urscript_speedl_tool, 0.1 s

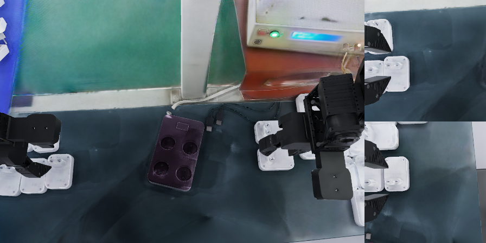R 218 654 158, 0 100 2, -100 0 -1, 46. L -309 657 143, 4 100 4, -1 5 -100, 41. Camera 757, 0 95 32, 100 0 0

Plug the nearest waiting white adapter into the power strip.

speedl(in_tool([0.000, 0.000, 0.000, 0.00, 0.00, 0.00]), a=5) # right
rq_move(146) # right
speedl(in_tool([-0.004, 0.000, 0.010, -0.11, -0.10, -0.09]), a=5) # left
rq_move(161) # left
